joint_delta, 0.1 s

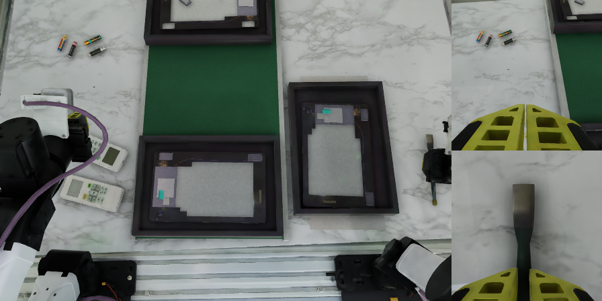R joints -37 76 34 -30 -13 -30, 221 -433 26, 38 -2 -93, -11 -99 -2, 8. L joints -3 44 35 -24 -1 1, 284 284 192, 84 -5 -54, -7 -100 -2, 0. Camera -1 -2 856, 30 2 -95, -2 -100 -3

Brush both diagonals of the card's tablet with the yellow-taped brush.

R497501505507504496492 L496481488533515505500
